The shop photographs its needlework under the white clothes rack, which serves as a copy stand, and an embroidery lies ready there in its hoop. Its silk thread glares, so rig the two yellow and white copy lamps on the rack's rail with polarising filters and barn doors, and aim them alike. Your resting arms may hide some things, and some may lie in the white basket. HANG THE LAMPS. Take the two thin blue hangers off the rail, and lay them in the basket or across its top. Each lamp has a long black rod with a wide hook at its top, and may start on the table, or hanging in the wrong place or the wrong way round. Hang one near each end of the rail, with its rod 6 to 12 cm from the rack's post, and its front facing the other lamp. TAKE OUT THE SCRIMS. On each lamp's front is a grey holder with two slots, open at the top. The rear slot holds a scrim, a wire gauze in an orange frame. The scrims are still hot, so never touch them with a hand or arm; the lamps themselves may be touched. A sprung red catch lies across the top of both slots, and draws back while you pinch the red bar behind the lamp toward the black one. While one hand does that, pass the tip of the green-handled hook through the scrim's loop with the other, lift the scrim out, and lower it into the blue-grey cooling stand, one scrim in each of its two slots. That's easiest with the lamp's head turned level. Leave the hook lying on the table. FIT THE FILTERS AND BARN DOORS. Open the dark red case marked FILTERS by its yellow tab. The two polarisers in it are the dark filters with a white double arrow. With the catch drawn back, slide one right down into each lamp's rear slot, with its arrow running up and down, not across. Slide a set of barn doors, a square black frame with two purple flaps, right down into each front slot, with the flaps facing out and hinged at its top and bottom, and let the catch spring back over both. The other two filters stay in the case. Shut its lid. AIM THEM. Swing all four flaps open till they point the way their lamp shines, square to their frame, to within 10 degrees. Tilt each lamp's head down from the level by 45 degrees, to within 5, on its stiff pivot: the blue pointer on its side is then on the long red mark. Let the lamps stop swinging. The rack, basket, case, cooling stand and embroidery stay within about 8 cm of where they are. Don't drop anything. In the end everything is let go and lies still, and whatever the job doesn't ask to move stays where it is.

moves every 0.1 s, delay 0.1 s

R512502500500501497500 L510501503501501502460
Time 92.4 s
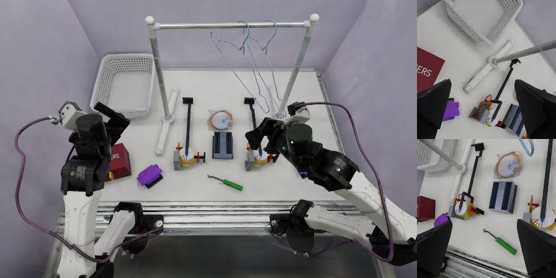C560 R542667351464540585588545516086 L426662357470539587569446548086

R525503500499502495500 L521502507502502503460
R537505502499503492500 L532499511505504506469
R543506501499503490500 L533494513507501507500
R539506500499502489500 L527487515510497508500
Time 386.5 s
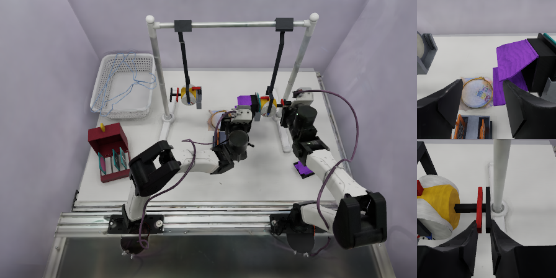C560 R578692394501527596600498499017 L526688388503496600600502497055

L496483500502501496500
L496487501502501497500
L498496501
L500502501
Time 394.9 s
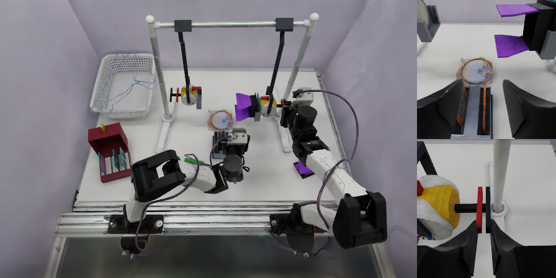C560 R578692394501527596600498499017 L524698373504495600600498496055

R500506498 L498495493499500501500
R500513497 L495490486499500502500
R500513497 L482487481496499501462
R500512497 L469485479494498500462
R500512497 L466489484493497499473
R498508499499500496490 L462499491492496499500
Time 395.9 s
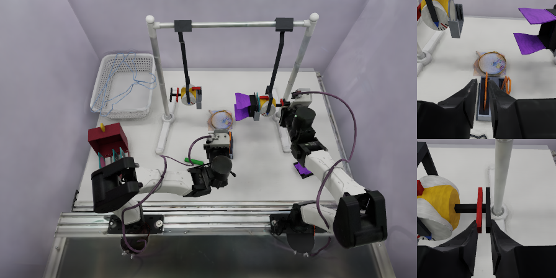C560 R577692395502523597600495499017 L506690365501504600600494499018

R498498508502498488490 L460519497489496502500
R497497510502498486490 L453522494487497502500
R497498509501498488490 L462519495489497502500
R497498508501498488490 L461519495489497502500
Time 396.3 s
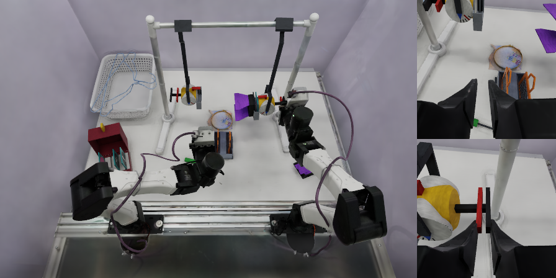C560 R576691397503520598599487500017 L494691364498512599600492503018

R498498508501498488490 L461521494488497503500
R498497510501498486490 L453523493487496503500
R497498508501498488490 L462518495489496503500
R496498509501498488490 L462517494489496502500
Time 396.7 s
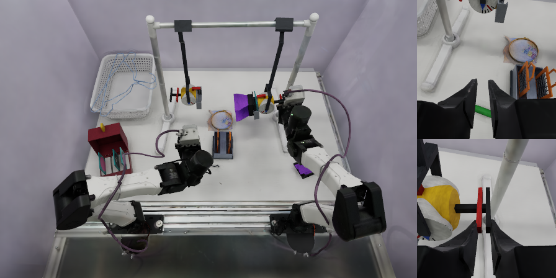C560 R576690398503518598598478501017 L483693362496520598599492506018

R497498509501499488490 L460519493488497503500
R497497510502499486490 L452520492486496503500
R497498508501499489490 L462517493489497503500
R498498508501499488490 L463516492489497503500
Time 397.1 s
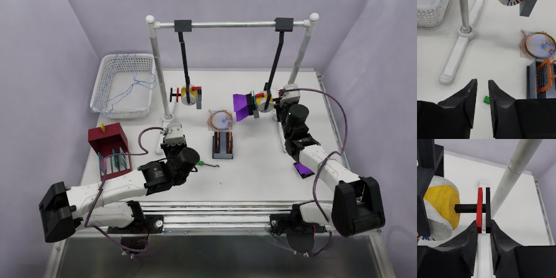C560 R576689401503515599595470501017 L471694361492527596599491510018

R497498508501499488490 L463520491487498505500
R496497509501499487490 L454521490485497505500
R496498508501499489490 L463516492488498504500
R496498508501499488490 L464517491487499504500
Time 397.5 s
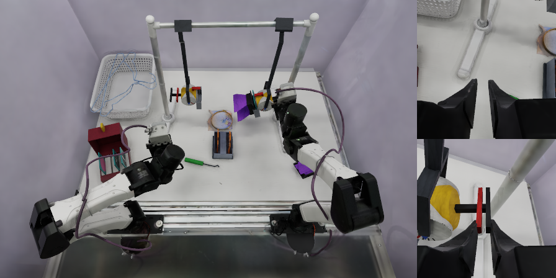C560 R575688402504513599593462501017 L459696360489534593598490515018

R496498509501500488490 L464520490486500506500
R495497510502500486490 L456522489484499506500
R496498508501500489490 L467518490487500505500
R497498508501500488490 L469514491487502504500
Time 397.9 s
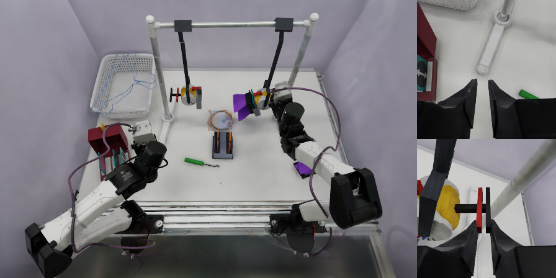C560 R574687404504510599589454501017 L447698358485541590597492521018

R497498508501500488490 L469513491486503503500
R495498509502500487490 L460511492485501502500
R495497509502500486490 L458512491484501501500
R494497509502500486490 L463511491484504500500
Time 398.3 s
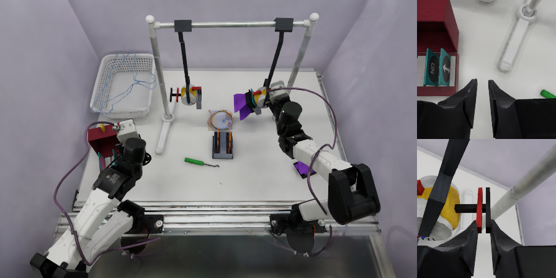C560 R574686406505507600584446500017 L433700356479550584596495527018

R495497509502500485490 L467510493484506499500
R496498507501500488490 L482505496488508499500
R496499507501500489490 L487507500491509498500
R495499506501501489490 L490509502493509498500
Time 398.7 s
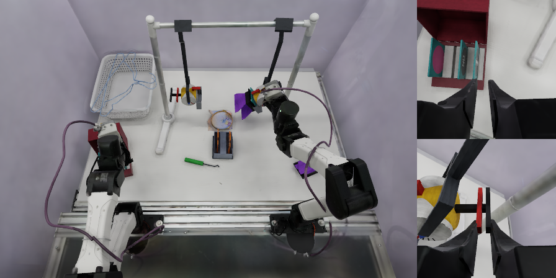C560 R573684408505505600579438499017 L422704353477560577595498530018

R495499507501501490490 L487510503495507498500
R495500506501501490490 L485511503495504498500
R497500506500501491490 L490510505497505498500
R497501505500501493490 L495508506498505498500
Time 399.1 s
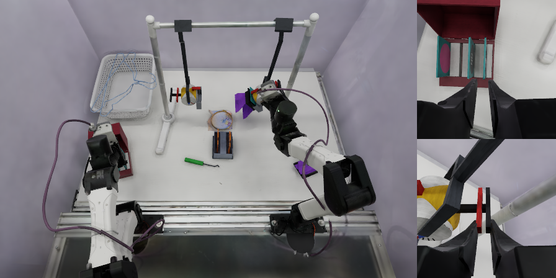C560 R572684409506502600574433497017 L416706352479564574596498529018

R499501503499501495490 L498509507499504499500
R501501503498501496490 L500509508500504499500
R502500502498501497490 L500511509501503500500
R503500502497501497490 L500511509
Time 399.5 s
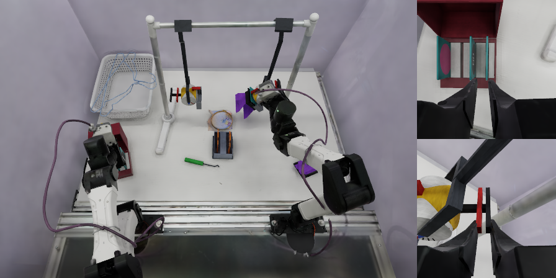C560 R572683409506502600573431497017 L416709353481565574596499526018

R504499502497501497490 L499510509
R504499502497501497490 L499507509
R504499501497501497490 L499504508
R504499501497501497490 L500502508
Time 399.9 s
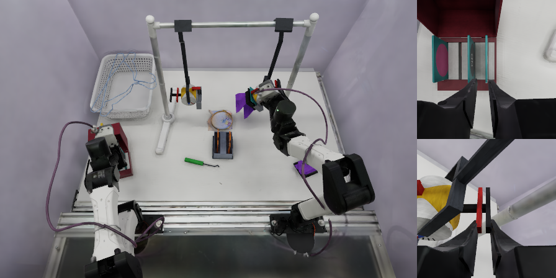C560 R571683410506503600572431498017 L416712353481564574597499526018

R504499501498501497490 L500501507
R504499501498501498490 L500501506
R503499501498501498490 L500502505
R503499500 L500502505
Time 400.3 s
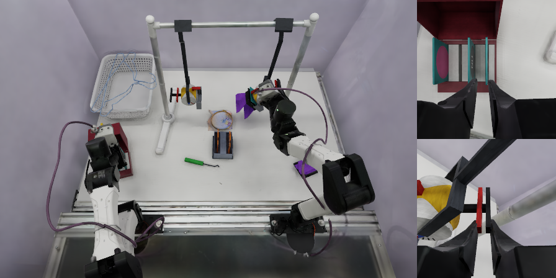C560 R571683410506503600572430498017 L416711354480564575597499526018

R502500500 L501502504
L501501503
hold
hold
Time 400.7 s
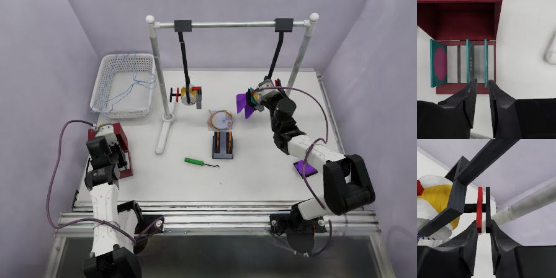C560 R572683410506504600571429499017 L416712355482565574597499525018

hold
hold
hold
R499500500500500500528 L501508500
R500500500500500500528 L503515500501500501500
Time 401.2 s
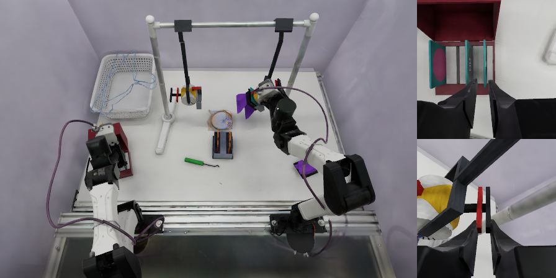C560 R572683410506505600571429499018 L416713355482564574597498525018

R500499500500500500525 L503514499
R500494501 L501506500
R499499493502500502500 L497496502502498501500
R499504485501500503500 L496494503502498501500
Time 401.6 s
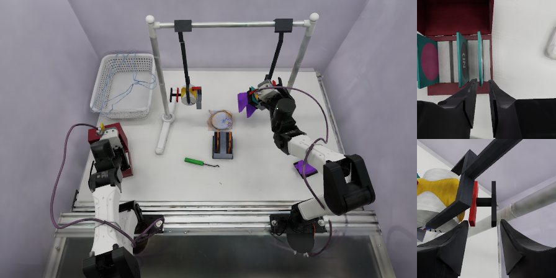C560 R572685409506507600570428501043 L417717354484565574597498523018

R500504474 L496495501
R502506465 L497496501
R500508463 L496501502
R500510467 L497505502
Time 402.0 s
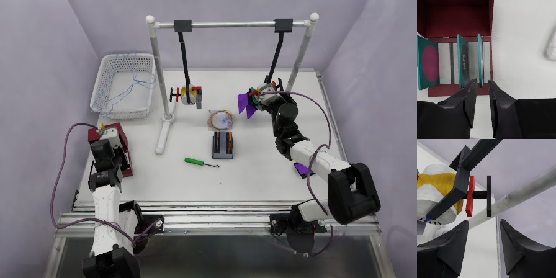C560 R573682402505504600570429499043 L417717355484565574597498523018

R501514472497501501500 L497508503
R501518477495501501500 L498512501498499500500
R501519482495501501500 L498511500
R500517485496501500500 L498509500
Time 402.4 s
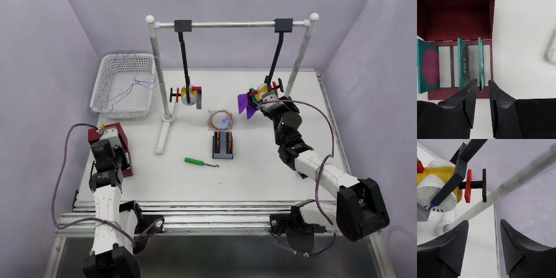C560 R572680395505502600571430498043 L417718356483564575597498523018

R500516487496501500500 L498509500500499500500
R500515487496501500500 L499510499
R501512487497501499500 L499509500
R501512487497501499500 L498507500
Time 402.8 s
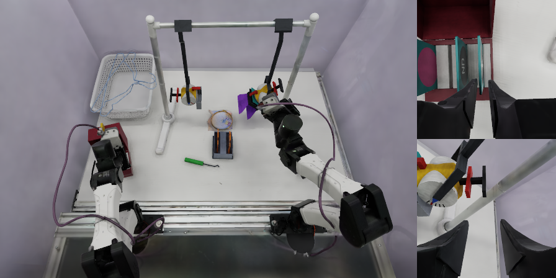C560 R572680393505502600571430498043 L417721356484565574597498523018

R501514488497501499500 L498504501502499501500
R500516491496501499500 L498505500
R500518494496501498500 L499504499
R500519495496501498500 L499502499
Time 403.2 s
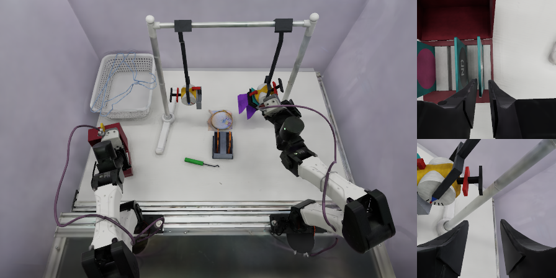C560 R572679391505501600571430497043 L417722356483564575597498523018

R500518496496501498500 L499501499
R500518496496501499500 L499502498
R500514497497501499500 L499502498
R500509498 L500502498499499499482
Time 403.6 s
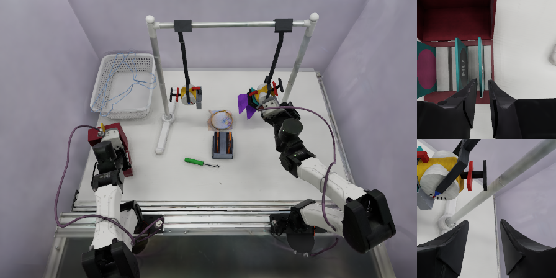C560 R572682390506504600570429498043 L417722356483563576597499523018

R500505500 L500501499499499499482
R500502500 L500501499499499499489
hold
hold
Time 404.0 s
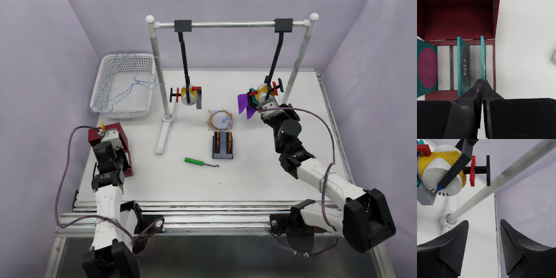C560 R572683390507505600570429499043 L416722356482563575597499524003

hold
hold
hold
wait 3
R495493499498494503479 L500488499
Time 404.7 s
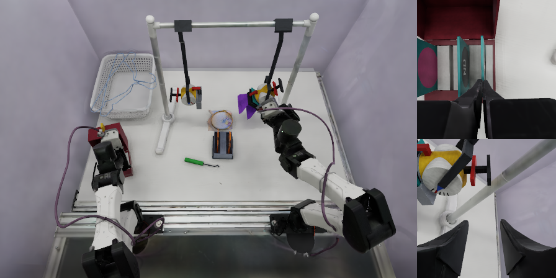C560 R572683390507505600570429499043 L416722356482563575597499525003

R490486497496487505479 L500476499
R483483493493481506484 L501463499
R477475490492476508500 L501454499
R471474488492474508500 L507453498
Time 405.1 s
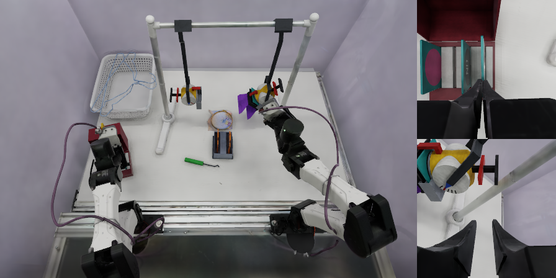C560 R570681388496510599572432510023 L416713357481563575597498525003

R469482487489473507500 L514456497
R474491488490478505500 L515469496
R476493487490479505500 L521474495498502500498
R477490486491479505500 L524477494499502500498
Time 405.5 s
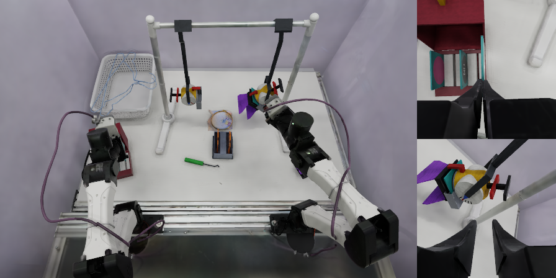C560 R564679386476519595572438531023 L421701357485562577598497521003

R478485486492480506500 L525476495500502500498
R475482487491478507500 L529477498504508499498
R471485485489475507500 L528481500507513498498
R469485483488472507500 L530486500509518497498
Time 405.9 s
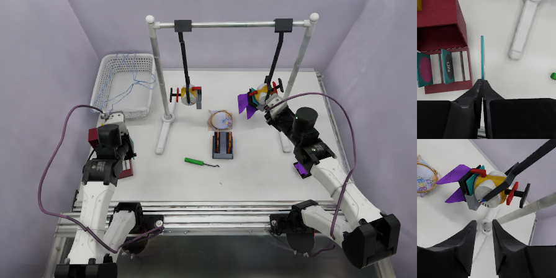C560 R559677384459525588568445548023 L431696357493562578599495512003

R469487482488471506500 L536485502511523496498
R468488479487470506500 L540486503512526495498
R467486477488469507500 L542488506512529496498
R467485476488469507500 L542488507512529496498
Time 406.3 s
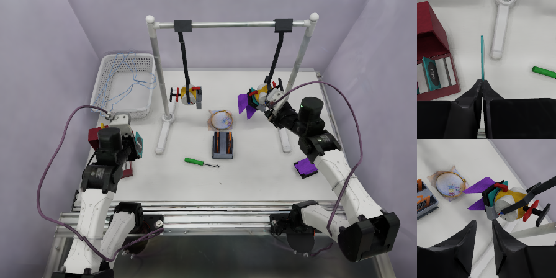C560 R552675381439532572558456569023 L440693356511556582599489494003

R468485475488469508500 L543486507514530496498
R469484474488469508500 L543486508514530496498
R471483473488469508500 L544487508514530496498
R469483470489468508500 L544485507515530496498
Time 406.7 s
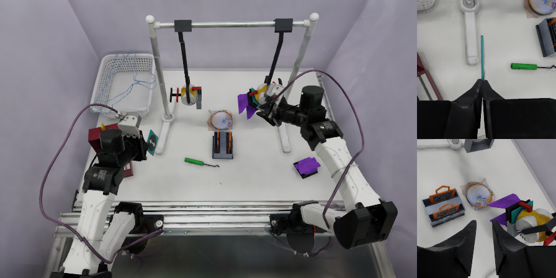C560 R544672378421534551542470585023 L451691357534549581594484470003

R467483468489468509500 L544483507516530495498
R468483466488468509500 L544483506517530495498
R470482467488468510500 L543482505517530495498
R470480466488468510500 L544482504518531495498
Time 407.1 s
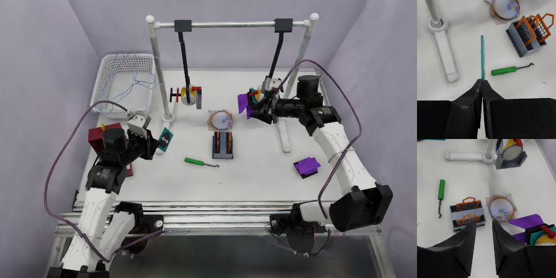C560 R536670374409533527522482596023 L462688358555538574583481448003

R472480465487468511500 L544480502518531494498
R468482464487469511500 L543480502519530494498
R465483463487471511500 L543480501519530494498
R464490463489479509500 L542479500519530494498
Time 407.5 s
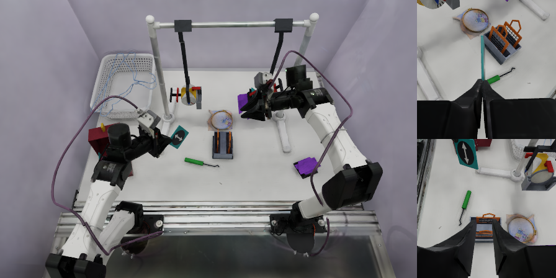C560 R527668371404528499497493600023 L473686359574528561566482427003

R466493466491487506500 L542480499519530494498
R478491475495493505500 L541475498521530493498
R489488483497497505500 L539472498522529493498
R499484490499499504500 L529474497520522494498
